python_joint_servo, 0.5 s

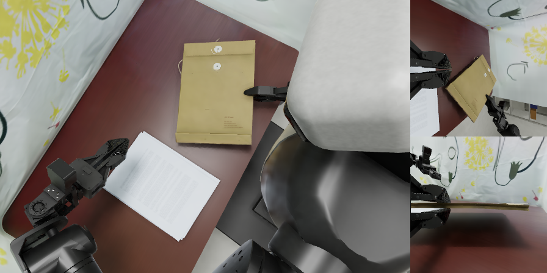R joints 55 -22 4 -114 -90 12 28, 219 -142 81, 84 50 -21, -18 -11 -98, 11. L joints -12 56 -19 -93 26 1 -75, 397 196 183, -1 -88 -48, -100 2 0, 0. Camera 158 168 920, 10 -14 -98, -81 -59 0
right.servo_j([0.963, -0.382, 0.072, -1.986, -1.573, 0.202, 0.490])
right.gripper.move(0.011)
left.servo_j([-0.210, 0.975, -0.339, -1.631, 0.458, 0.025, -1.306])
left.gripper.move(0.000)

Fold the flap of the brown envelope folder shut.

right.servo_j([0.932, -0.338, 0.071, -1.937, -1.604, 0.132, 0.464])
right.gripper.move(0.000)
